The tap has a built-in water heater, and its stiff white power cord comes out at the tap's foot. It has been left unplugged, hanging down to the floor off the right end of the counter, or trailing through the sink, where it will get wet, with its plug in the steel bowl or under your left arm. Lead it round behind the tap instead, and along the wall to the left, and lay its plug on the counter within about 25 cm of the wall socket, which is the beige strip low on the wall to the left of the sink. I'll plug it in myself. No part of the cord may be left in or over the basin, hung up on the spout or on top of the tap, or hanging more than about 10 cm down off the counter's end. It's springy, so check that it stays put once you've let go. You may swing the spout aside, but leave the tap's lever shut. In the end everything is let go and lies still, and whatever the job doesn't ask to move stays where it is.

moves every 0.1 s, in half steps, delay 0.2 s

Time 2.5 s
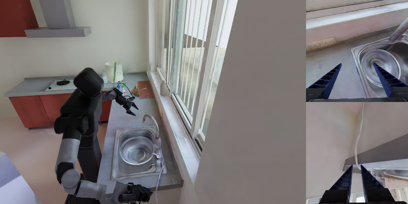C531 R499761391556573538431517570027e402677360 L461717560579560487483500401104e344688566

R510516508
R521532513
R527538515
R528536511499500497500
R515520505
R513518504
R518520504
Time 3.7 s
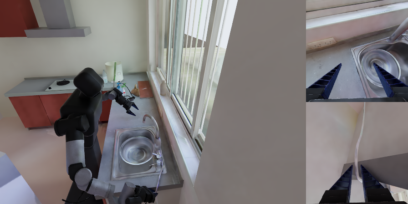C531 R507772396557573538431518570027e410687370 L461717560579560487483500401104e344688566

R509508505
R507508504
R506508506
R506510506
R504504506
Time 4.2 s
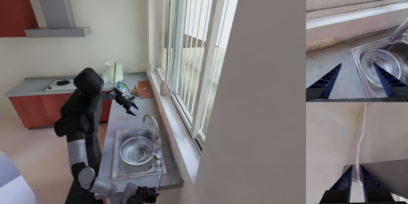C531 R510775396557573537431519570026e413689374 L461717560579560487483500401104e344688566

R503500505
R501500504
R501500504
R500500506
R500498506
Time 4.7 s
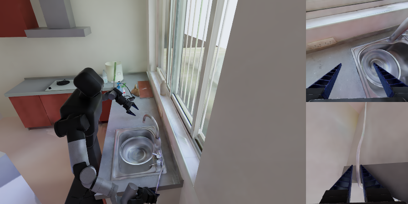C531 R510776396557573537431518570026e414689375 L461717560579560487483500401104e344688566

R501498504
R499500504
R499500504
R499500504
hold
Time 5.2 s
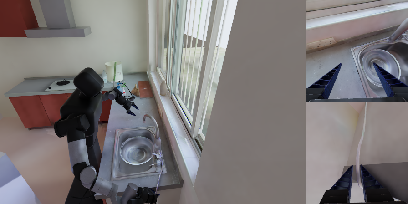C531 R511776396557573537431519570026e414689375 L461717560579560487483500401104e344688566

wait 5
R499500504502498501475
R499500504502498501475
R504500493498502499489
R503500490498502499492
R501500492498500499492
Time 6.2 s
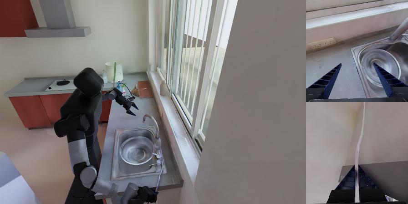C531 R510776398557573539430517570009e415690376 L461717560579560487483500401104e344688566

R501500492500500500492
R501500492
R502500494
R499500496
hold
